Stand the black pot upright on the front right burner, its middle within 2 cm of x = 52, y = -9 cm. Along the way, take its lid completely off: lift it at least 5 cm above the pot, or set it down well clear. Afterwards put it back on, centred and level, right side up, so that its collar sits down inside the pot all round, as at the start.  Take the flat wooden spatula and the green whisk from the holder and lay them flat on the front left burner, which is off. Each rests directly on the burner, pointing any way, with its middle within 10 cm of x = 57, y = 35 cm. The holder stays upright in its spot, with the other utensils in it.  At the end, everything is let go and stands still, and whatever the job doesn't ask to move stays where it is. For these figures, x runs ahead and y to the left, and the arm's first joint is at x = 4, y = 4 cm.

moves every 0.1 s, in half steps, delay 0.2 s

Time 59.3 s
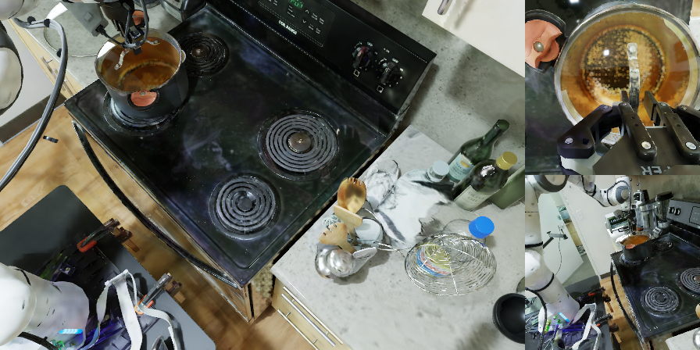C563 R416692436499600500434500575022e401582326

R499502496500500498487
R499502496500500498487
R499502496500500498487
R499502496
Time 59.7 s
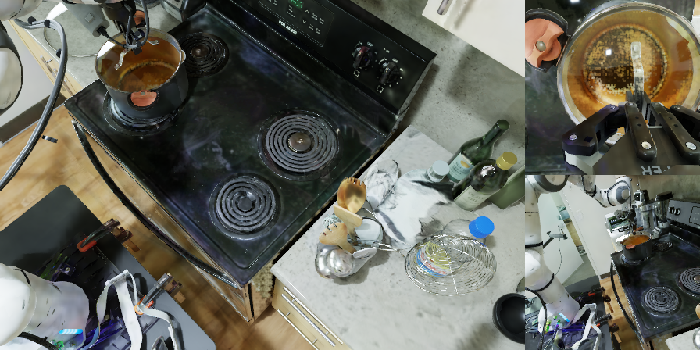C563 R417692436500600500434500575014e401582326

R499502496
R499502496
R499502494
R499488494
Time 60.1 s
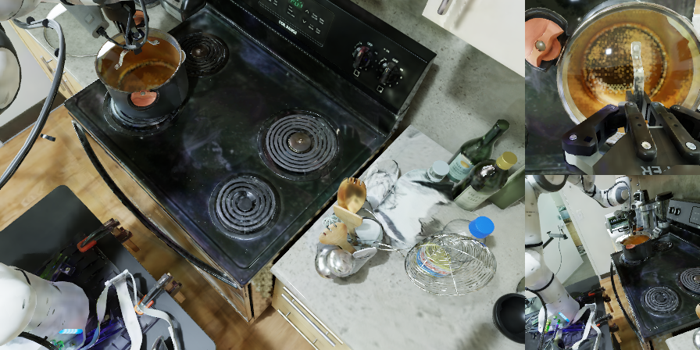C563 R417692436501600500434500575014e401581325

R499476496
R499442496
R499406496
R499366496
R498334500
R497360504
R495398507
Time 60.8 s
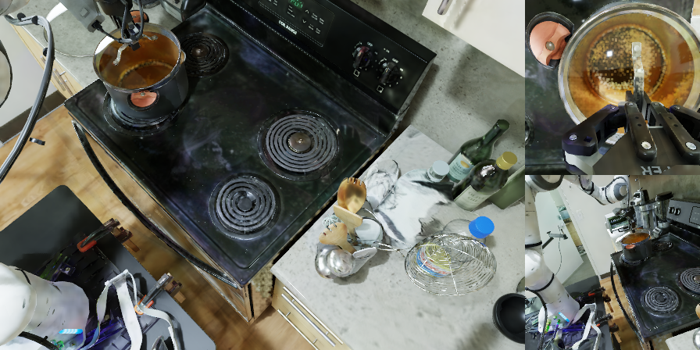C563 R417685435502600500434502575014e400579323

R491442509501498508490
R490468511501498508490
R492474513501498508490
R492474513501498508490
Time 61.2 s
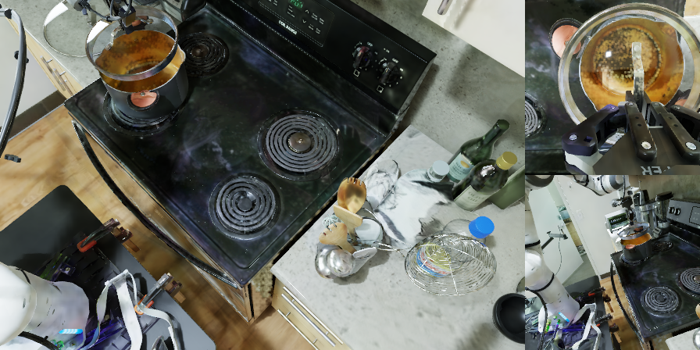C563 R418673434504600500435503576014e398576319

R494474513501496508490
R498478512501496506490
R502486510
R503496507
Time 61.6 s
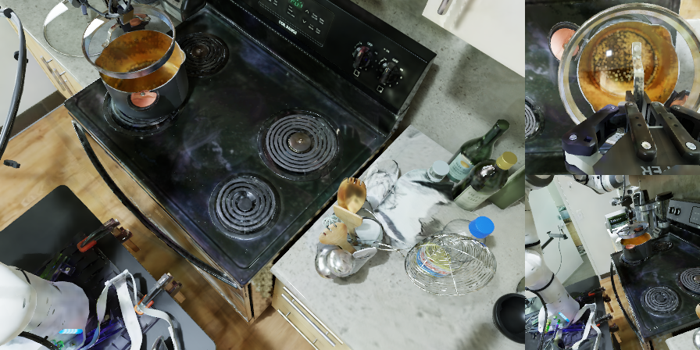C563 R416671435501600500435501576014e398576319

R504504503
R500508502
R500506500
hold
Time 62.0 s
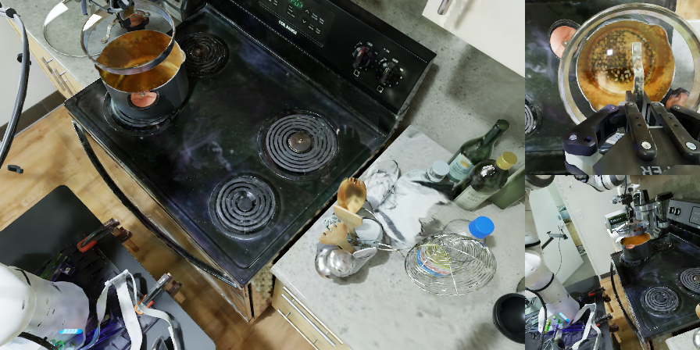C563 R417670435500600500434500575014e398576319

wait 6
R512500498
R523500497
R551502496
R578504496
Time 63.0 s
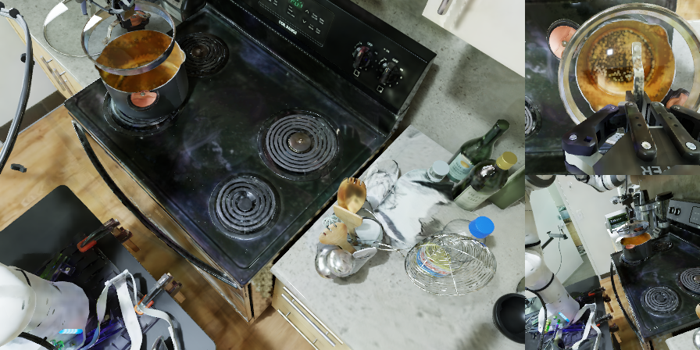C563 R417670436499600500434500575014e399577320

R576504495
R583508498
R585510501
R591512502
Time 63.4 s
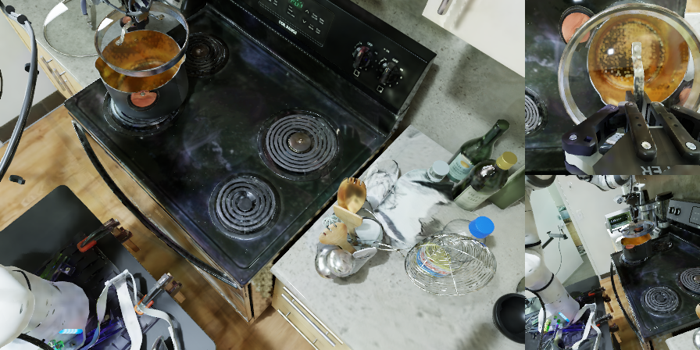C563 R427670434500600500434500575014e401577319

R566510504
R568510502
R572508503
R583508500
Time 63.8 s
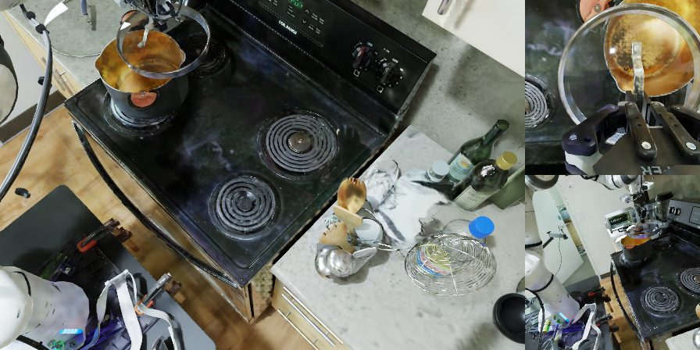C563 R439671433500600501434499575014e405579320

R564508502
R571508501
R575510501
R585510501
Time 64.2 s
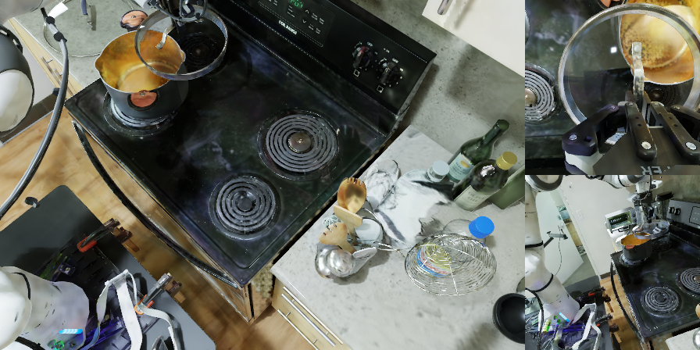C563 R450672433500600501434499575014e408581322

R566508502
R570514503
R574518503
R585522503
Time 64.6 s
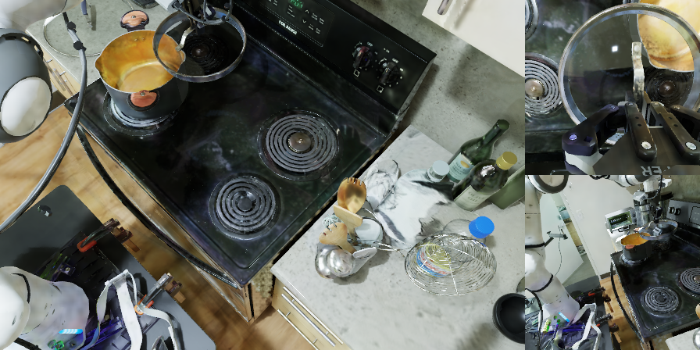C563 R461672432500600501434499575014e412584323

R585540503
R578558504
R570572505
R549586508
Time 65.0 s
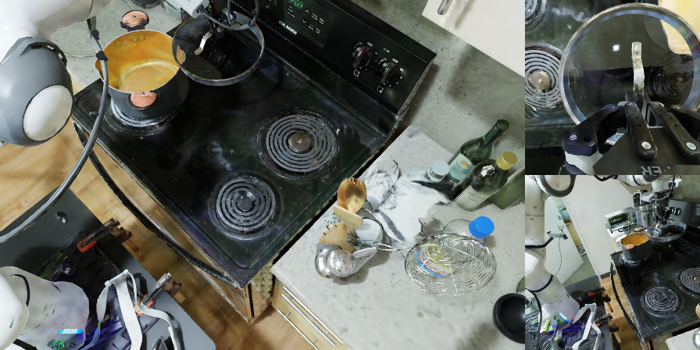C563 R473675431500600501434499575014e417588325

R534596513
R524602516
R514604514
R510604512
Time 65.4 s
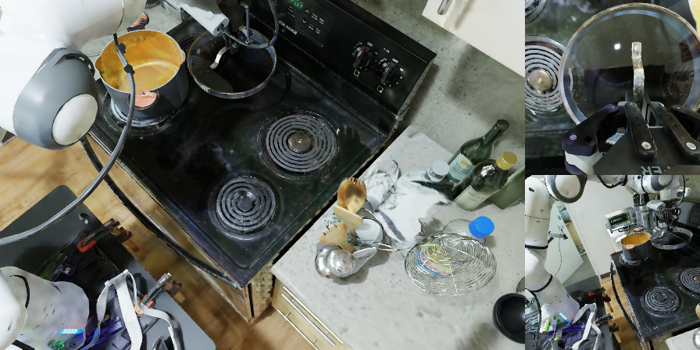C563 R480687430498600500434499575014e422594329

R509604507
R508574503499498494490
R506572499499498494490
R506568499499498492490
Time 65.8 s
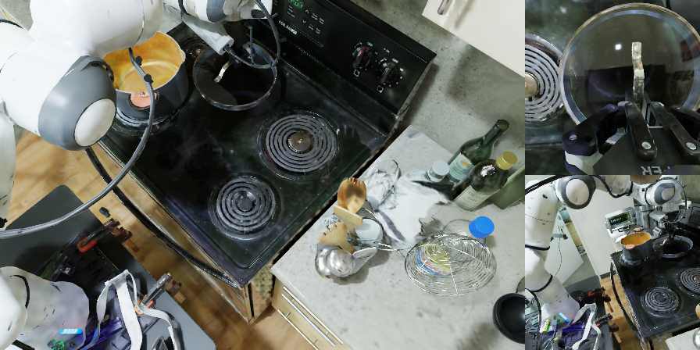C563 R481702432497600500435498576014e425600332

R506568499499498492490
R505566497499498492490
R505560497499498492490
R505550497497498491490
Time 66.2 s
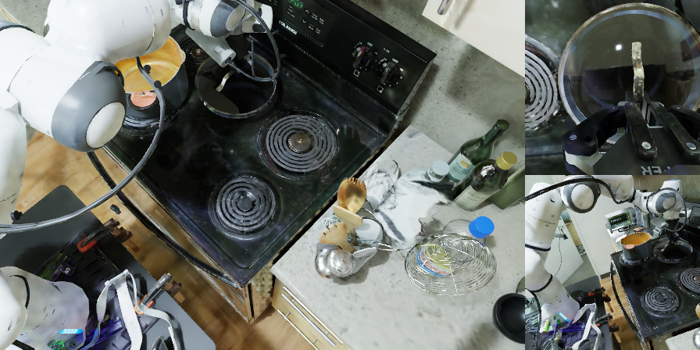C563 R481711432496600501435497576014e426603334

R505540497497498491490
R505534497497498491490
R506524499499498492490
R506522499499498492490
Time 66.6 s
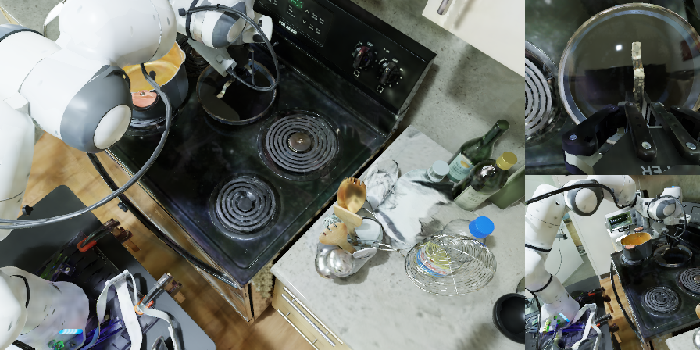C563 R481718432496600501435497576014e427606335

R507524497499498492490
R507526497497498491490
R505528497497496491490
R505524497497496491490
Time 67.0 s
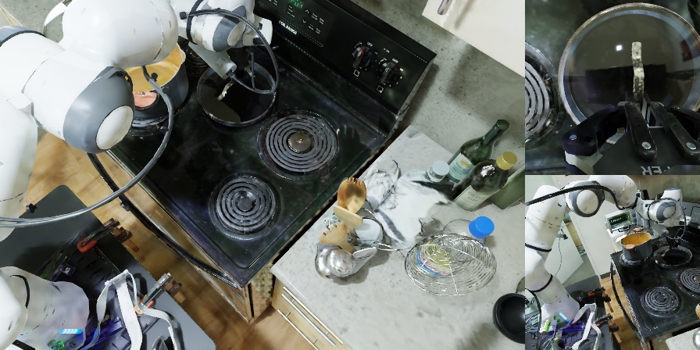C563 R481720432496600501435497576014e428607336

R506518499498496490490
R506514499498498490490
R507514497499498492490
R507514497499498492490
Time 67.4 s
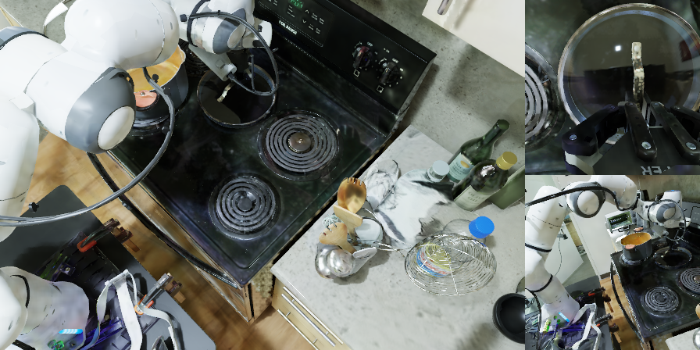C563 R481722432496600501435497576014e428608336

R507514497499498492490
R505512497497498493490
R501510496
R499508496
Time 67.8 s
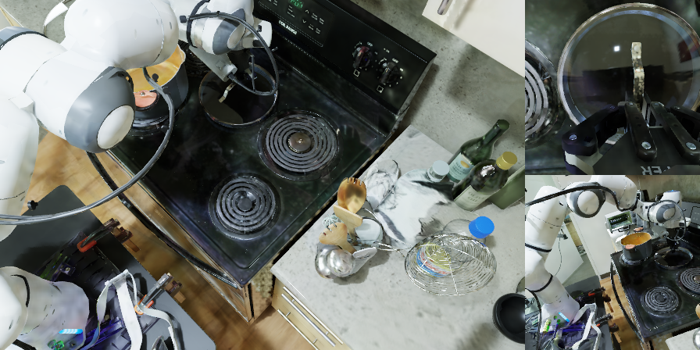C563 R481722432498600501434498575014e427608336

R501506496
R501504496
R501504496
R501504496
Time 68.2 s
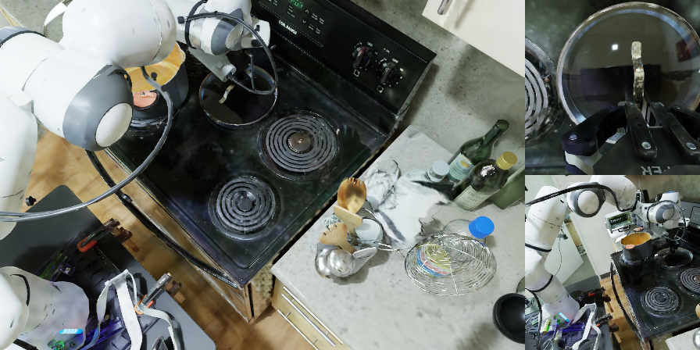C563 R481723432500600500433500574014e427608337

R499504496
R499504496
R499504496500500500514
R499504496500500500513
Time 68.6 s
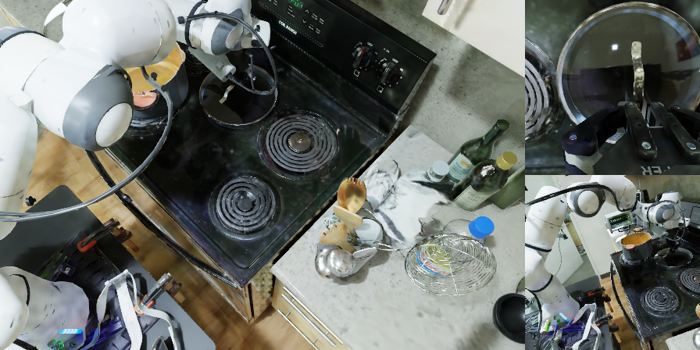C563 R482723432500600500434500575014e427608337

R499504496500500500513
R498500498500500500505
hold
R498494502
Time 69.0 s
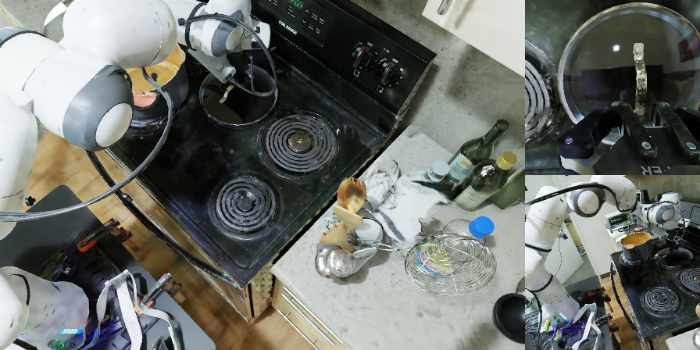C563 R482724431500600500434501575027e427608337

R498494502
R498496502
R498496502
R498496502
R498496502
R498482502500500500518
R498470500500500500518
R498432500500500502515
R497400495498500502506
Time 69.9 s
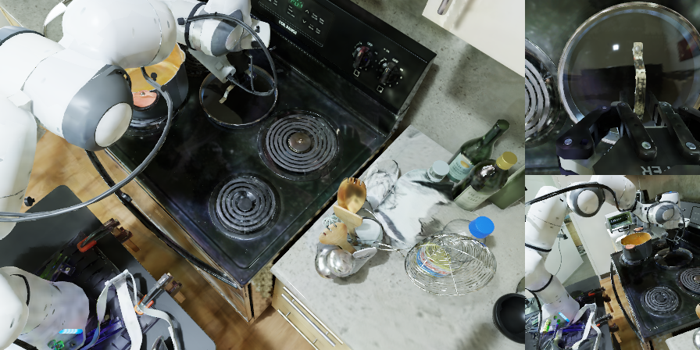C563 R482723432501600500434500575034e427608337

R483368489497498504500
R472348486497496504500
R435358476497490504500
R402376465497484506500
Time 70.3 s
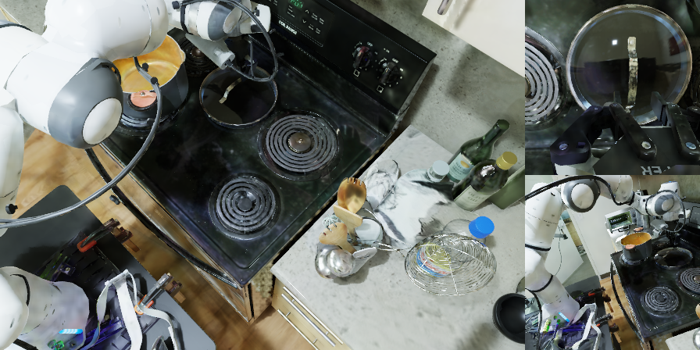C563 R482709433502600501434501575045e424602334

R385422456495480505500
R382458452495478505500
R386482450495478505500
R415496459497482506500
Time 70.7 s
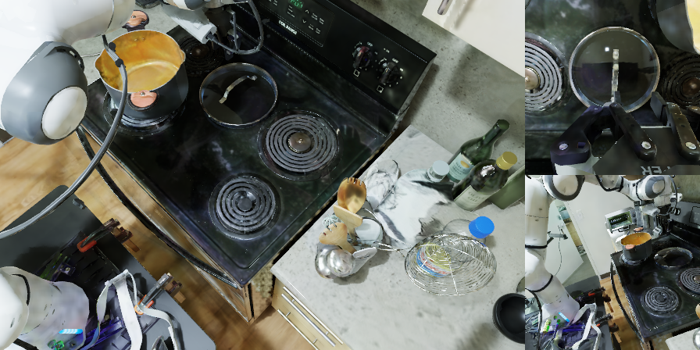C563 R471690432502600502430500571045e418590328

R421500464499482504500
R424502468500482502500
R423502472502482502500
R427500475502484502500
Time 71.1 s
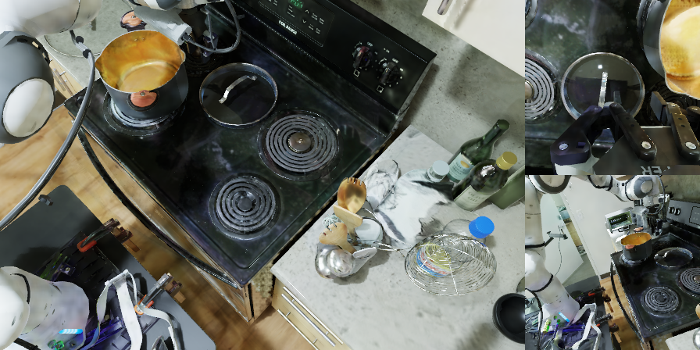C563 R457689427501600499424501565045e412583323

R444498479502486502500
R456498483502488502500
R464498486502490502500
R469498489502490502500
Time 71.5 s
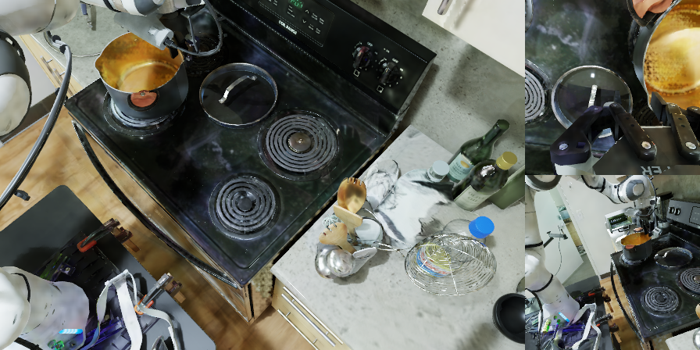C563 R447689424501600499420502560045e408579319

R473500492502492502500
R475498494504492503500
R476498496503492505500
R476498496501492504500
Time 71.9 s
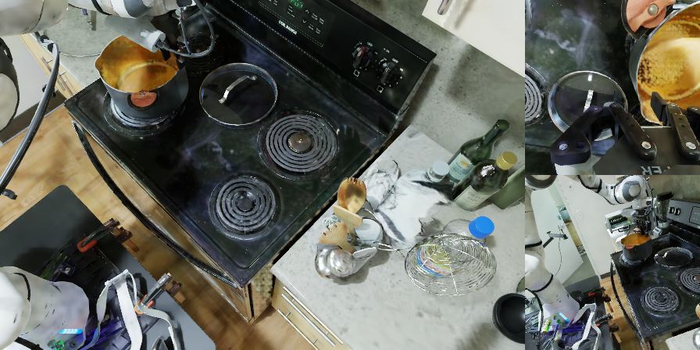C563 R443689422502600499419502558045e406578318

R476498496501492504500
R480498499501494504500
R486500500501494504500
R492498501503496505500
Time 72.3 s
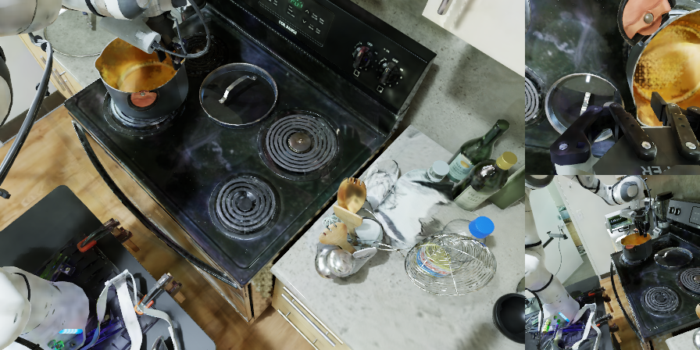C563 R441689421502600499417502556045e405577317

R494498501
R493498503
R493498503
R495500503
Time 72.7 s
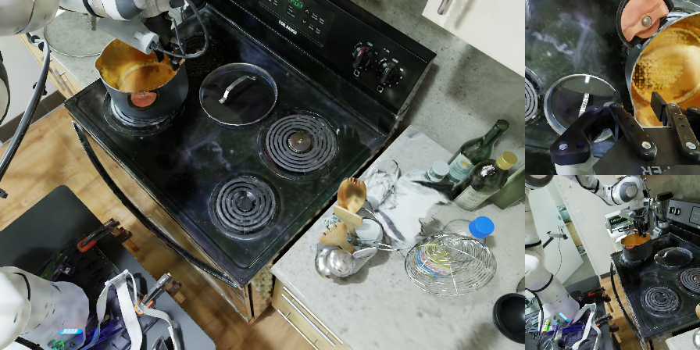C563 R440689421502600499417502556045e405576316

hold
hold
hold
hold
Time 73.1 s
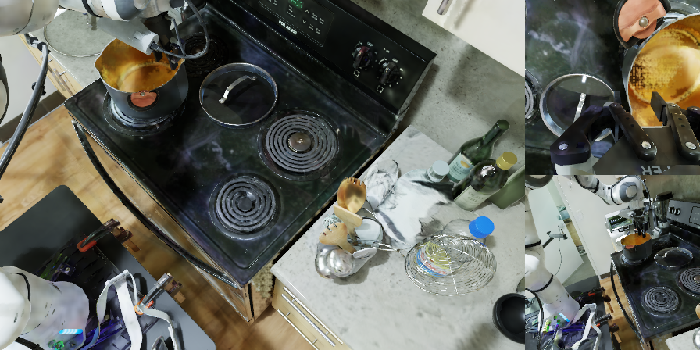C563 R439689421500600500416500555045e405576316

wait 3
R500512500
R502524498
R502550498
R504572499
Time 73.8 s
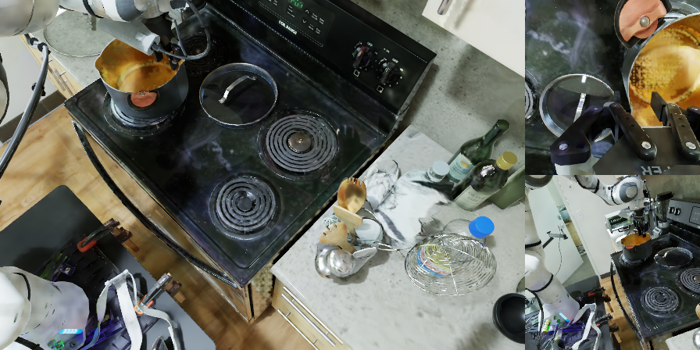C563 R439689421500600500416499555045e405576316

R504586503
R505590505
R505584507
R507576509
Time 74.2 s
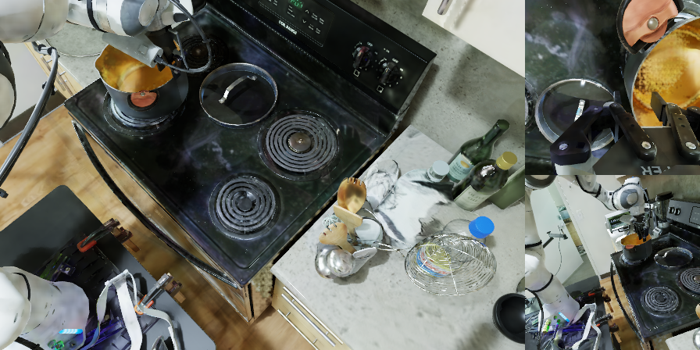C563 R439698420499600501417499555045e406578318

R507560509
R507546509497498495500
R507528509497498493500
R506516511499498494500
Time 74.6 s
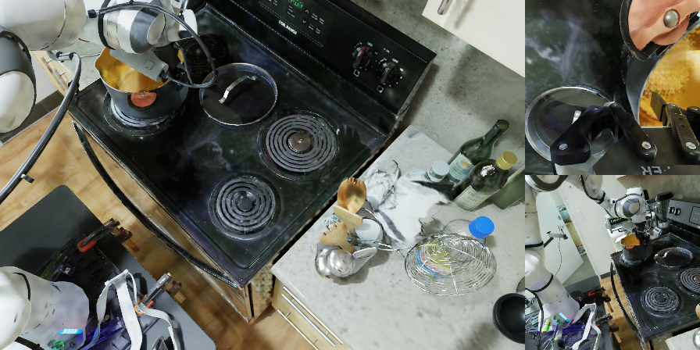C563 R439707420498600501417497555045e408581321

R506510511499500494460
R507510509499500496460
R507510507497500495460
R507510507497500495468
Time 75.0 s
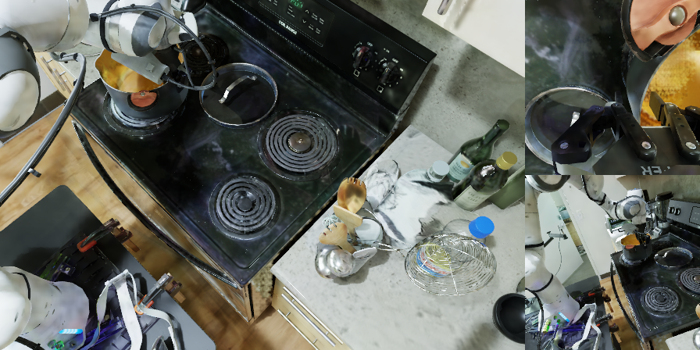C563 R439709420498600501416498555037e409582322

R505510509499500496478
R502508510498502498487
R505504509498502498495
R503504505
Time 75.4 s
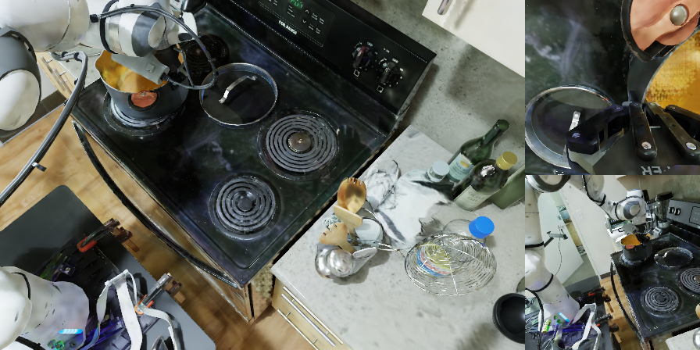C563 R440710420500600501416499554005e409582323

R502504500
R501504496
R499504496
R499504496
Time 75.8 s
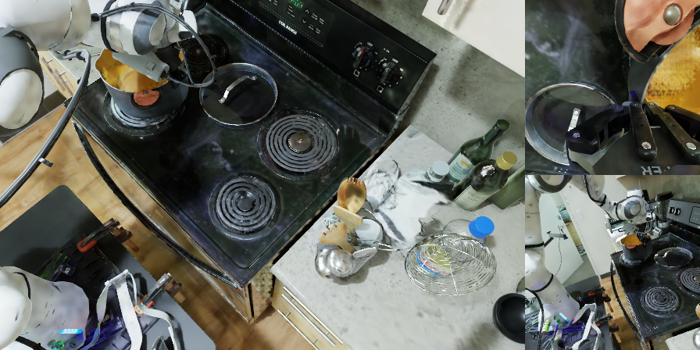C563 R440710421501600501416500555004e409583324

R499504494
R499500494
R499496494
R499482494499500504496
R499468494
R499446496501500506496
R497426495503500509496
R497408495505500509496
R497394495506498511497
R494400501511498510496
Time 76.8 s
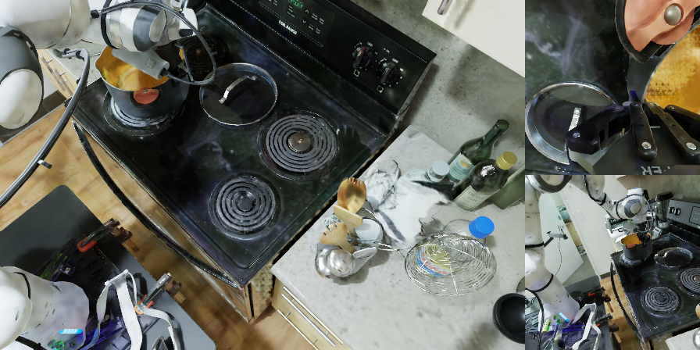C563 R440708421500600499417501555004e409582323

R491410507511498510496
R487424508511500508495
R485436508509500507495
R485440508509500507495
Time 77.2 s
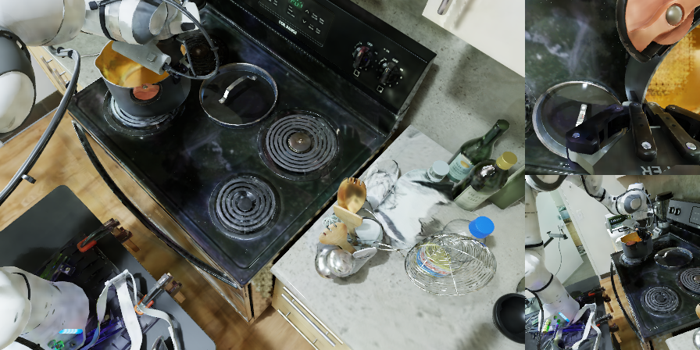C563 R442703420499600499416500555005e408581321

R485442508509500507495
R489444508509500507495
R493456505507500505495
R496474499
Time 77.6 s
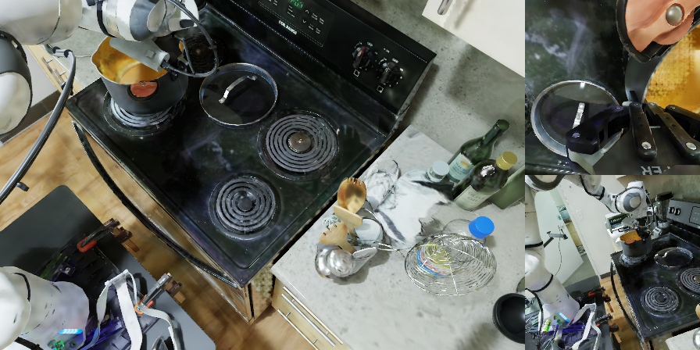C563 R441700421497600500416498555005e408580320

R498494498
R497508495
R497514495
R498512498
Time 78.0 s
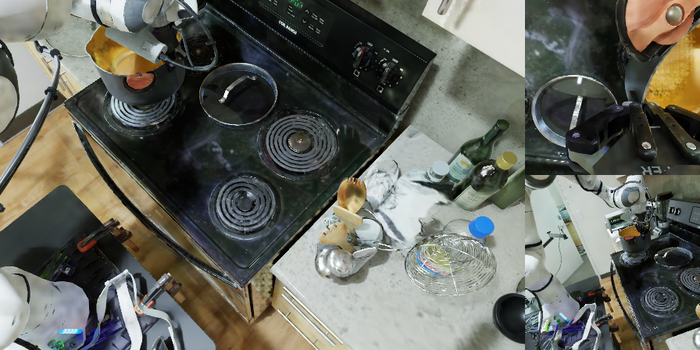C563 R440694421496600503416495554005e407577317

R501506504
R503502509
R505500509
R505500509
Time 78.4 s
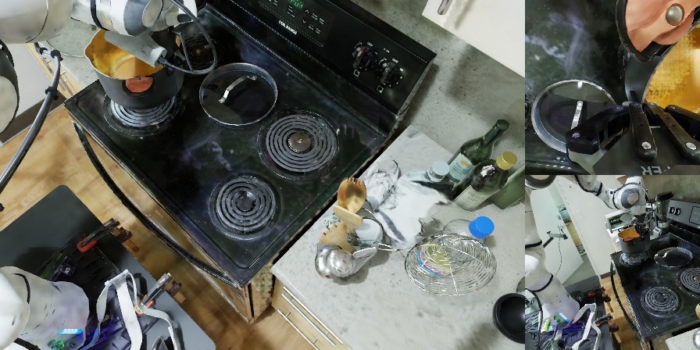C563 R439695420495600502416495554005e407577317

R505500509
R503500507
R501502506
R501502504
R501502504
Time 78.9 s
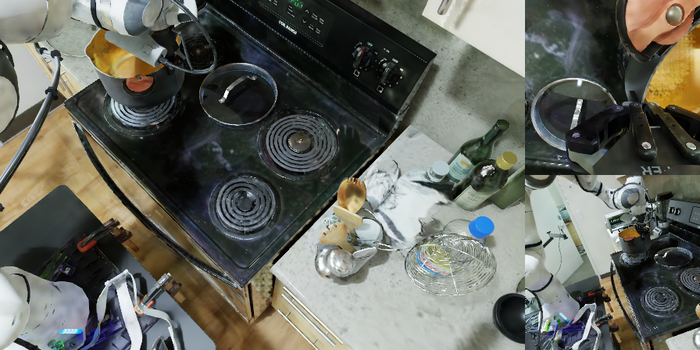C563 R440695420496600503416495555005e407577317

R501502504
R507502495
R510502485500504500495
R526500461500508500495
R538500437500510500495
R545500414500512498495
R548494398500512498495
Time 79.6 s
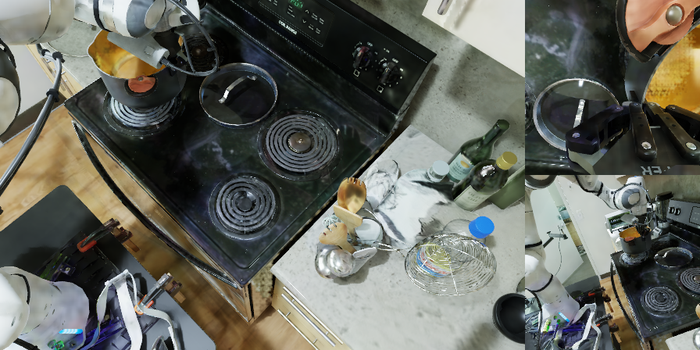C563 R442696419495600503418494556005e407577316

R543490389500512498495
R526486411500508498495
R523484413500508498495
R524486411500510498495
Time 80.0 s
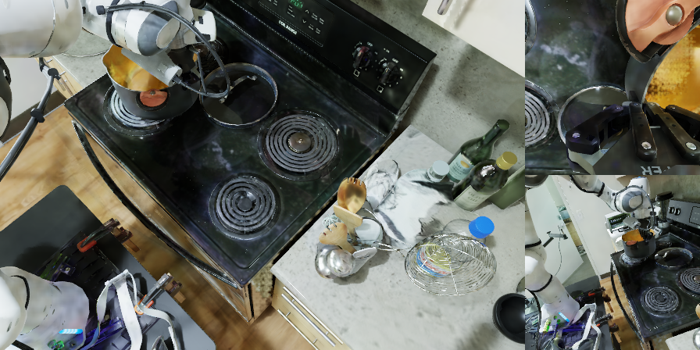C563 R451697409495600503422494562005e408575312

R529488403500512498495
R525488415500510498495
R528488411500510498495
R528488407500510498495
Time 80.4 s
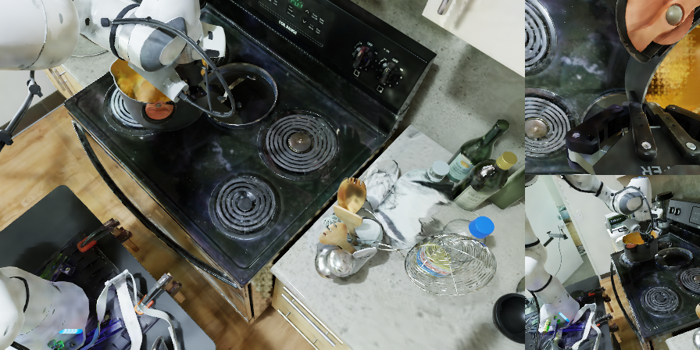C563 R455697400495600504425494566005e406573307

R531488402500510498495
R523490415500508498495
R525490413500508498495
R526490411500510498495
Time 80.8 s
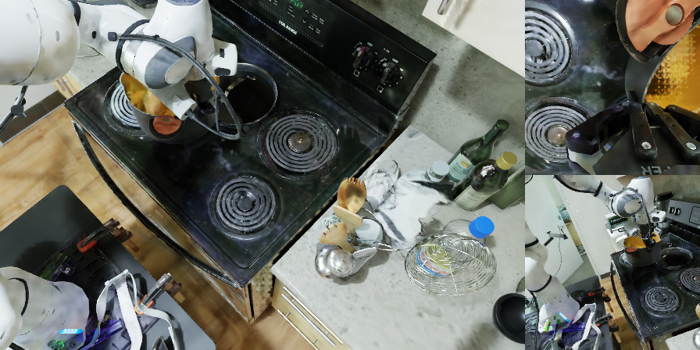C563 R462697388495600504430494571005e405570302

R529488403500512498495
R523488416500510498495
R523488415500510498495
R525488413500510498495
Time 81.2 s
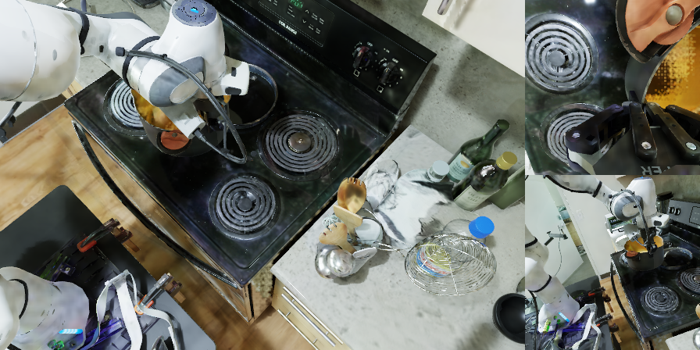C563 R469697377496600504434494575005e404569298

R528490407500510498495
R522490420500508498495
R523490418500508498495
R523490416500510498495
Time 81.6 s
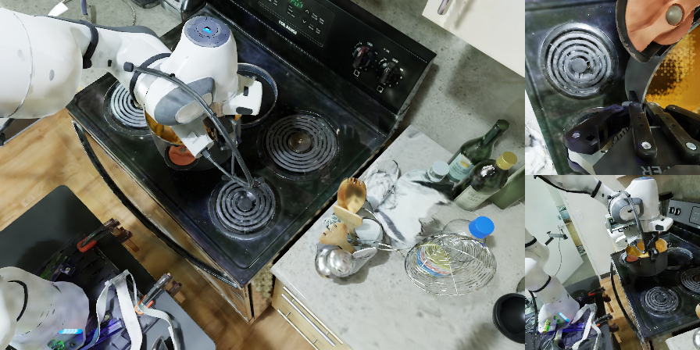C563 R475697366496600504439495579005e403568295

R526490409500512498495
R520490420500508500495
R523490418500508500495
R523490416500510500495
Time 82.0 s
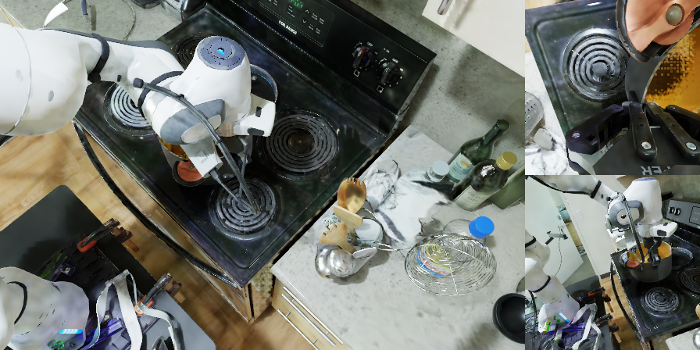C563 R481697355497600504444495582005e403567292

R526490411502512500495
R518490424502508500495
R520490422500508500495
R520490420500510500495
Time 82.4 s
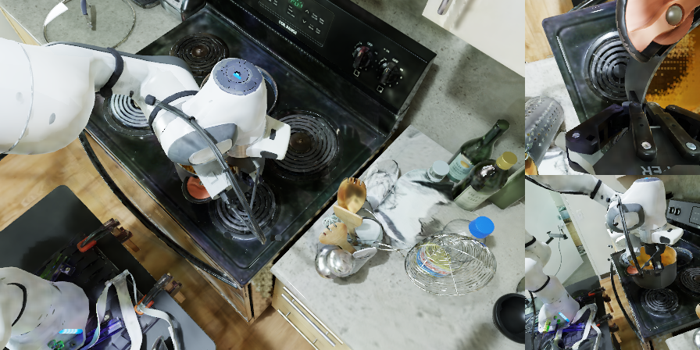C563 R488697344497600504449495586005e404567290

R523490415500510500495
R517492428500508500495
R517506428500508500495
R516518432500508500495
